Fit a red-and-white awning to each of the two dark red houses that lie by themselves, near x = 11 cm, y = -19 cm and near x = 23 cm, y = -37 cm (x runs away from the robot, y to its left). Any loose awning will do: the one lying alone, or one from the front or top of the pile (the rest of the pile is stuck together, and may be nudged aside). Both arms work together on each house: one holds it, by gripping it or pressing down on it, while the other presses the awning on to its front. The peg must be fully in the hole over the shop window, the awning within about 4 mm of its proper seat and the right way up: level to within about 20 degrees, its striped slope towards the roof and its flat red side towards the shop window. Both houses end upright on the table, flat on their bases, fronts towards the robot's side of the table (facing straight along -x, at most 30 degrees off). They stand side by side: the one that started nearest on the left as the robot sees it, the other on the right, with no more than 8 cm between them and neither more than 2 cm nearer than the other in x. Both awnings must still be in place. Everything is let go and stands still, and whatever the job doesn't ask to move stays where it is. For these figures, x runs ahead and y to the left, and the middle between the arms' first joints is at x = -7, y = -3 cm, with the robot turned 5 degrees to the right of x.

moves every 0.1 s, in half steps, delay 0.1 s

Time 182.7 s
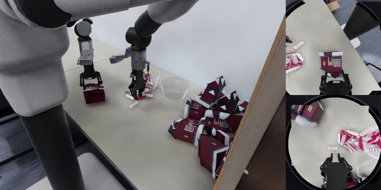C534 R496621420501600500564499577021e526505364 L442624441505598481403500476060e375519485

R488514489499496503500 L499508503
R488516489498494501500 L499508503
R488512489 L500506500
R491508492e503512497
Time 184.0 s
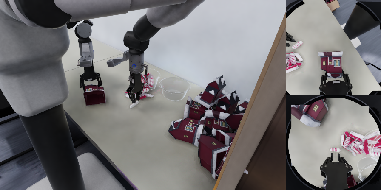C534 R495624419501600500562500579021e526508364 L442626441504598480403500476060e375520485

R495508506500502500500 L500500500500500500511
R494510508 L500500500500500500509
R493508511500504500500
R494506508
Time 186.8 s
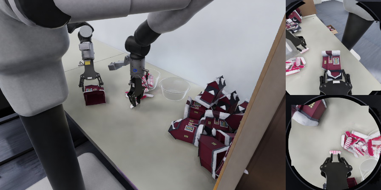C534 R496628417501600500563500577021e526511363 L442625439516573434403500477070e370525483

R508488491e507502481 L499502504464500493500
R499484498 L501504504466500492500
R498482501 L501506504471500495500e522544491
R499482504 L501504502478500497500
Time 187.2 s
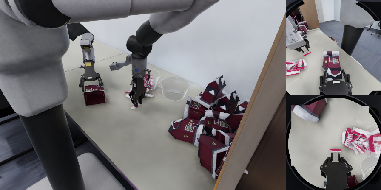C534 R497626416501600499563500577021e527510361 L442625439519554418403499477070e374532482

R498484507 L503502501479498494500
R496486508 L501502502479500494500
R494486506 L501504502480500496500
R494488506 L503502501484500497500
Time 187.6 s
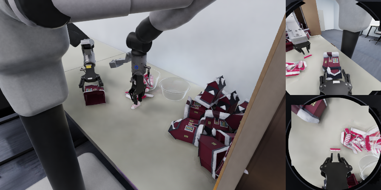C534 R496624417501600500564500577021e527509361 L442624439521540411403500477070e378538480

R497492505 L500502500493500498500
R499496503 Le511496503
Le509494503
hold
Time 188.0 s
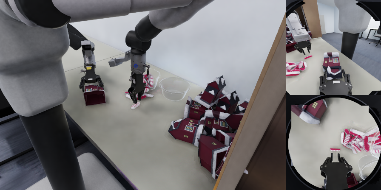C534 R496623417501600500564500577021e527508361 L442625439521537410403500477070e380541479

hold
hold
hold
hold
hold
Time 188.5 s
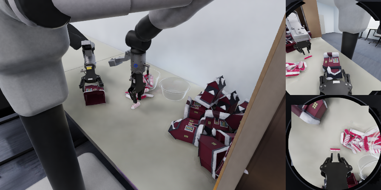C534 R496623417501600500564500577021e527508361 L442625439521537410403500477070e380540480

hold
R499500503500500500540 L502500499500500500477
R497500505500500500540 L504500501500500500477
R496500508500500500534 L503500501500500500485
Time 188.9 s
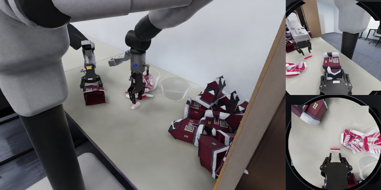C534 R496623418501600500563500577051e527509361 L442624439521537409403500477060e381540480

R498504507500502500515 L501500502500500500488
R497512503500502500505 L500500500500500500488
R499518503 L500502500500500500488e514492504
R499522503 Le514490504
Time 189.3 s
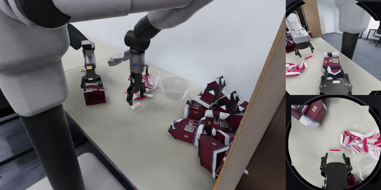C534 R495624419501600500564500577065e527510362 L442624439522536409403500477060e381540480

R501522502
R502520499
R502514499
R502512499
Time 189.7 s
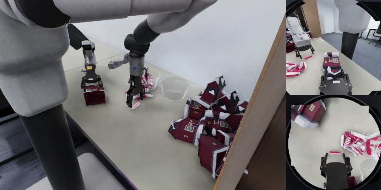C534 R495627419501600499564500577065e526512363 L442625439521537409403500477060e382539480

R502514499
R502516499
R502514499 Le512490505
R502512499 Le514490504
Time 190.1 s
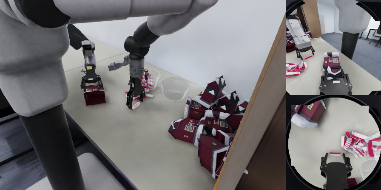C534 R495629419501600500564500577065e526513364 L442625439522536409403500477060e383539480

R504510501
R504506501
R502504499
hold
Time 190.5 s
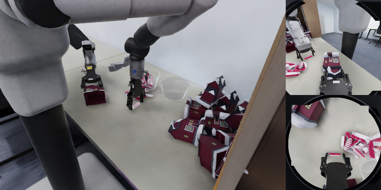C534 R495630419501600500564500577065e526514364 L442625439521537409403500477060e384538481

hold
hold
hold
hold
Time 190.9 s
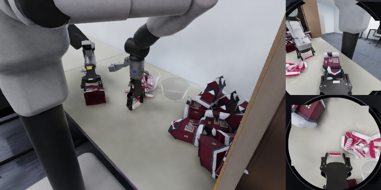C534 R495630419501600500564500577065e526514364 L442625439521537409403500477060e384538481

hold
hold
R502500499500500500475
R500500500500500500475
R500500500500500500483
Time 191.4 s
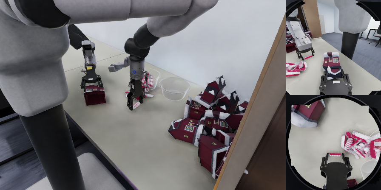C534 R495630419501600500564500577052e526514364 L442625439521537409403500477060e384538481

R500500500500500500489
R500500500500500500489
R500500500500500500489
R500480500501482502490
R500460500501466502490
R499446504500460500490
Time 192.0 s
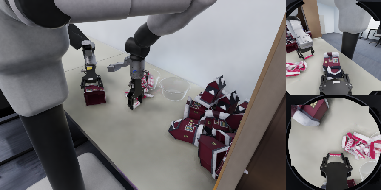C534 R494627418499600500555501584052e526510364 L442625439521537409403500477060e384538481

R497444505500460500490
R491440505502460499490e499458490
R489436506502460499490e501464485
R477438507501460504490
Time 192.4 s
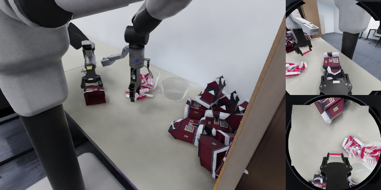C534 R493616419499600500528501596052e524500365 L442625439521537409403500477060e384538481

R478440511501460502490
R468452512500460500490
R461464515502458499490e490484514
R448478514501458502490e488498523
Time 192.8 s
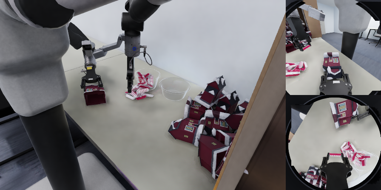C534 R487607421499600500499500600052e522494366 L442625439521537409403500477060e384538481

R437488514499460503490
R433494515500458500490
R437494518500458500490
R436494516500460500490
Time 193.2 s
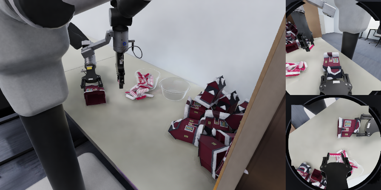C534 R475605424498600499471501596052e518493373 L442625439521537409403500477060e384538481

R438494518500460500490
R437494518500458500490e475514540
R437494520500458500490e474520538
R433496515501460502490
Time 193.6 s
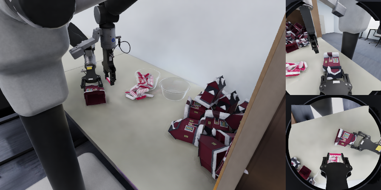C534 R463604428498600498444500583052e512494381 L442625439521537409403500477060e384538481

R437498514500460500490
R447500513499458498490
R456502512500458500490e477524528
R465506509502460499490e487530519
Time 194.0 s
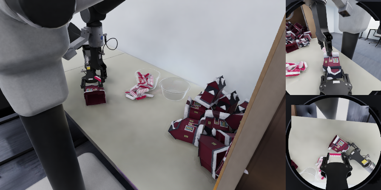C534 R453604431500600498422501563052e506496388 L442625439521537409403500477060e384538481

R466510507501462502490
R470512503500460500490
R475510506500462500490
R484508503500476500490e496526508
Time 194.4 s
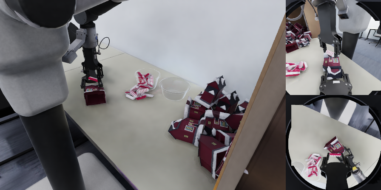C534 R447606432499600499408500539052e504500391 L442625439521537409403500477060e384538481

R489508504500478500490e501530504
R484508501501474502490
R488506502500476500490
R490506501500472500490
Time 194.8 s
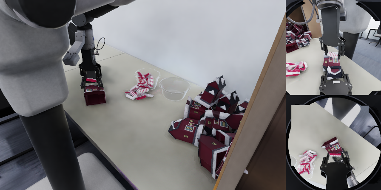C534 R445607433500600499403500523052e503504393 L442625439521537409403500477060e384538481

R492508502502464499490e501524502
R496508499500460500490e506532500
R492506496499462503490
R498506501501462502490
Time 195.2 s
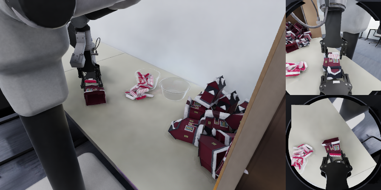C534 R444609433500600500400500495052e502507393 L442625439521537409403500477060e384538481

R498506501503460501490
R497504499500478500490e509528495
R497502497e509524495
R495500497
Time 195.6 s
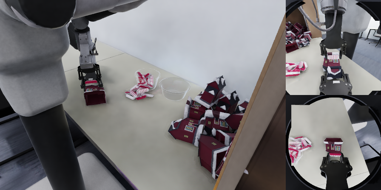C534 R444610433500600501402501478052e503510393 L442625439521537409403500477060e384538481

hold
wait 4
R501508502
R500518506
R500524506
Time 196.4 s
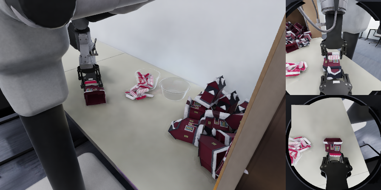C534 R444611434500600501402500478052e503512393 L442625439521537409403500477060e384538481

R497524505e498538501
R499516503e501536497
R496514499
R498512501
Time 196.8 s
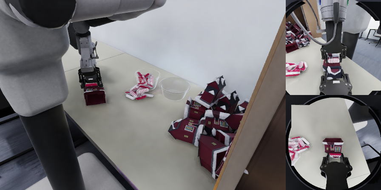C534 R444614434500600500402500478052e503517393 L442625439521537409403500477060e384538481

R500514500
R500514500
R500512500
R498512501e499522498
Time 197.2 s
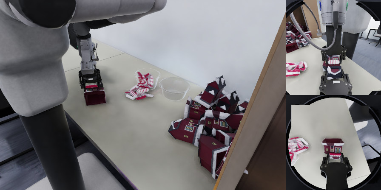C534 R444616434500600500402500478052e503519393 L442625439521537409403500477060e384538481

R501510502e499522498
R499508503
R499506503
R499504503
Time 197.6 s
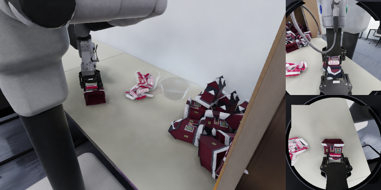C534 R444617434500600500403500478052e503521392 L442625439521537409403500477060e384538481

R499504503
R499504503
R499504503
R499504503
R499504503
R499504503
R499502503500502500514
R499500503500502500513
R499494503500502500510
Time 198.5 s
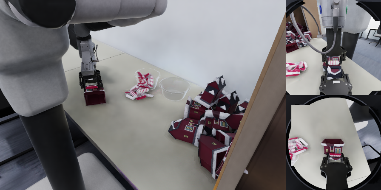C534 R444617434500600500402500478062e503520392 L442625439521537409403500477060e384538481

R501486502
R504470505501500497500
R508458506
R518452509503500495500
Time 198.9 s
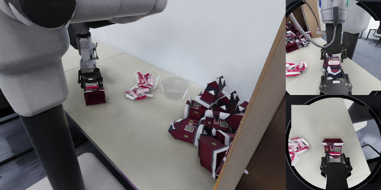C534 R444612434501600499402501479063e504517392 L442625439521537409403500477060e384538481

R524454509500500494500
R539466511 L501486502
R554478512501502496500 L501472502
R568486510e523464480 L502464508510502497490
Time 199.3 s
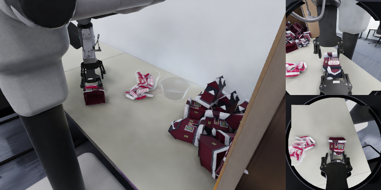C534 R452605435504600499402504479063e506511391 L442623439521537409403499478060e383535482

R573488506501502496500e524464476 L504464511522506495490
R571490507502502493500 L508466512521508493490e481446514
R566494504 L509468514519508494490
R570496501499500498500 L505476515522508495490
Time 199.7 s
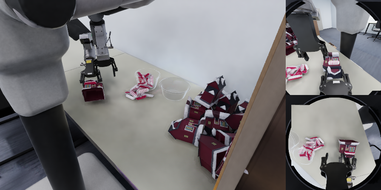C534 R464604436506600500402506479063e511507386 L441618441516549414401504484060e379527484

R570496503 L507476517521506493490
R571496505499502496500 L507472521525508492490
R573498504e518488477 L504472526529510493490
R552498504e510484484 L508474518519506494490
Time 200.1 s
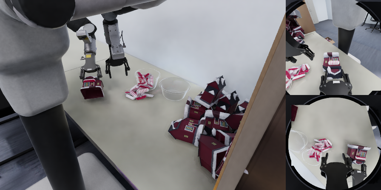C534 R478603437508600499403507479063e515507381 L441614445512564424401509492060e375520485

R554502504501504496500 L509476520521508493490
R558506505 L506476532529510493490
R563516501499502496500 L510468537532512490490
R559522502499504496500e507504489 L508470537532512490490
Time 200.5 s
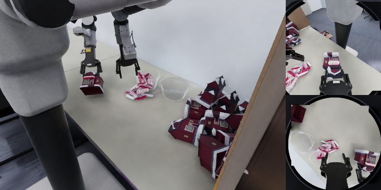C534 R490604438511599499403511480063e518507378 L441611451509577437401513502060e370514485

R551526501e501498497 L507472536532512490490
R555524501498502494500 L505474536532512490490
R542522501 L505474536532512490490
R528524502499502496500 L503476537533512492490
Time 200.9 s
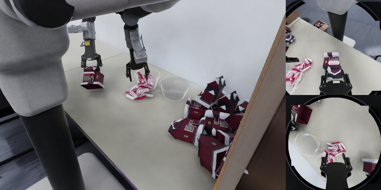C534 R499608438514599498403513480063e518507377 L440608459508590456402516515060e365509483

R515520501e486480517 L500480534533514492490
R509516501499502496500e480468523 L500482532533514492490
R514508504499500492500 L498484528531512492490
R508510506500500494500 L498486528531512492490
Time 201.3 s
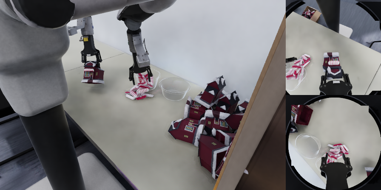C534 R501612438516599497403515481063e517505379 L439606466509597478405515528060e360507482

R505508503e484480516 L495490525531514492490
R503506501e484474516 L494492521531514492490
R507498502 L493494517532512494490
R503498503 L494498514532512494490
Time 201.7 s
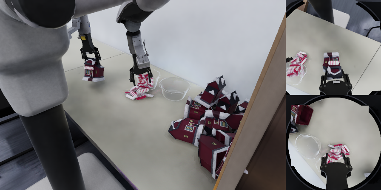C534 R502613438517599497403516481063e515503381 L438605472512599502409510540060e356506480

L495500510531514492490
Re492486507 L494504508531514492490
Re490484507 L492512502530512495490
R504498501 L493518498524510497490
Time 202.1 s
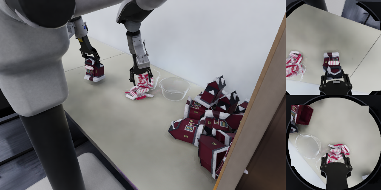C534 R502613439517599497403516481063e514502382 L437605476518595524413504550060e354508479

L496516493516508497490e501520502
L498514494508504499490e498520501
L500514494
L501514497
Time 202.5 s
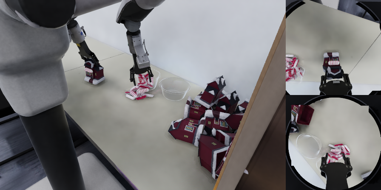C534 R502613439517599497403516481063e513501382 L436609475520593531415500553060e354510480

L503512501
L503510501
L503504501
hold
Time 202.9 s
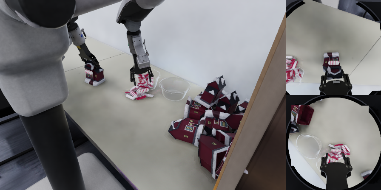C534 R502613439517599497403516481063e513501382 L436610475520593531415500553060e355511480

hold
hold
R499526504508498499500 L503498501499500498514
R499554511515494500500 L502498499499500498511
R497564497507496502500 L500488500488500508509
